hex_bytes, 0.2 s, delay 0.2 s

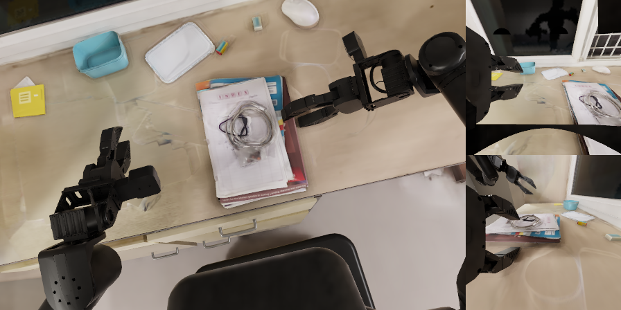R 42 837 311, -83 54 -14, 53 84 9, 78. L -343 727 243, -15 58 80, 11 82 -57, 34. Camera 879, -12 96 26, 99 12 0

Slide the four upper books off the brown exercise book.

80A7A98728008008004818048027FF800800800AC7
